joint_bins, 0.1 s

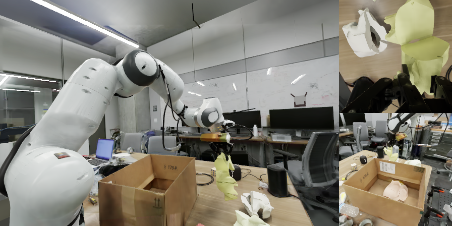R joints -1 27 -15 -98 9 142 -13, 716 -180 291, 28 -9 -96, 7 99 -7, 26. Camera -91 -386 538, 82 57 3, 57 -82 -6

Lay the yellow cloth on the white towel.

126 132 130 128 130 133 125 0
